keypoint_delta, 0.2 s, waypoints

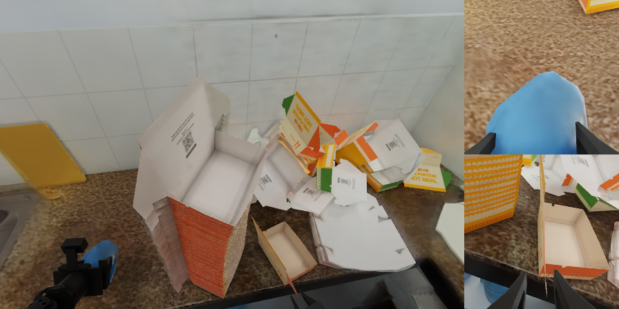R 174 666 193, -31 34 89, 89 -23 40, 25. L -354 626 265, -6 60 80, 100 0 7, 62. Base. Camera 780, 0 67 75, 100 -1 0

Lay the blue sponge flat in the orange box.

R503497496497502499505499502 L501501500487501498515501500 B500500500
